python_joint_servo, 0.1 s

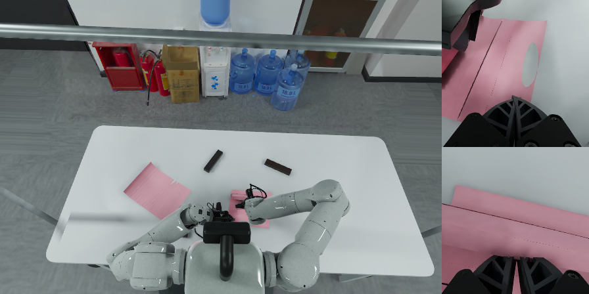R joints -2 -50 -47 -116 122 -9 -55, 375 -142 16, 50 0 -86, 15 -98 9, 0. L joints 81 -53 -39 -107 -2 25 -35, 285 -57 11, 14 -74 -66, -99 -11 -9, 0. Camera -117 31 1277, 55 -1 -83, 2 -100 3
right.servo_j([-0.027, -0.876, -0.816, -2.033, 2.121, -0.151, -0.957])
right.gripper.move(0.000)
left.servo_j([1.408, -0.925, -0.680, -1.876, -0.042, 0.437, -0.617])
left.gripper.move(0.000)

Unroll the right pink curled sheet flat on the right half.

right.servo_j([-0.032, -0.876, -0.806, -1.942, 2.098, -0.155, -0.896])
left.servo_j([1.411, -0.923, -0.678, -1.875, -0.041, 0.443, -0.617])
